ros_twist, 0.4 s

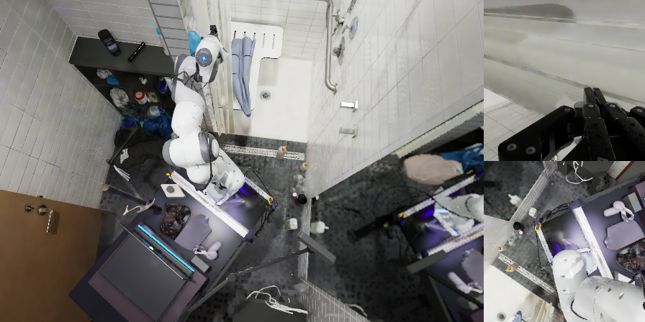R 473 431 953, 67 46 -58, 45 37 81, 0. Camera -202 -278 2084, 21 17 -96, 63 -78 0

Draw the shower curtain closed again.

twist: {linear: {x: 0.110, y: -0.028, z: -0.005}, angular: {x: 0.01, y: 0.00, z: 0.01}}
gripper: {position: 0.000}
